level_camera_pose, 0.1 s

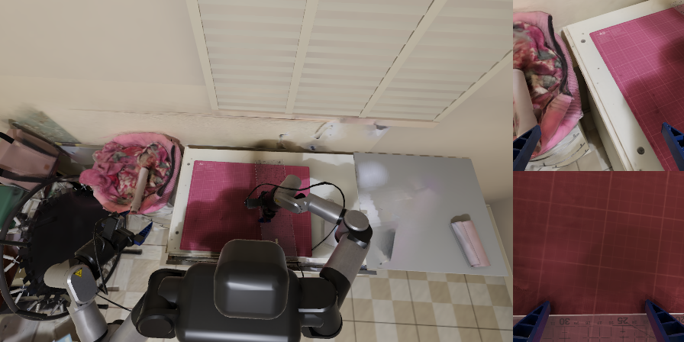R 32 1166 301, -38 93 -3, -8 0 100, 81. L -436 948 211, 35 59 73, 91 -1 -42, 102. Camera 1178, 1 92 40, 100 -1 0
R508791325462593497492500600081 L391737303535559573591499458102

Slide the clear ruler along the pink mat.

R511792324463593497492500600080
